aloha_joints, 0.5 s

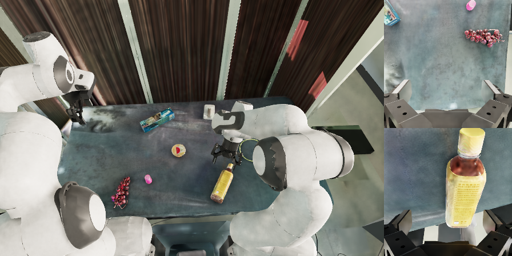R joints -19 9 26 -138 14 117 -23, 355 -151 120, -50 22 -84, -41 -91 1, 85. L joints 6 -21 13 -119 4 99 61, 417 412 443, 0 -1 -100, -100 -2 0, 85. Camera -113 -12 1111, 57 1 -82, 2 -100 -1
[0.096, -0.362, 0.229, -2.079, 0.078, 1.720, 1.064, 1.00, -0.330, 0.153, 0.449, -2.413, 0.240, 2.037, -0.401, 1.00]

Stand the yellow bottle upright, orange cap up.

[0.096, -0.362, 0.229, -2.079, 0.078, 1.720, 1.063, 1.00, -0.378, 0.173, 0.402, -2.383, 0.219, 1.980, -0.451, 1.00]
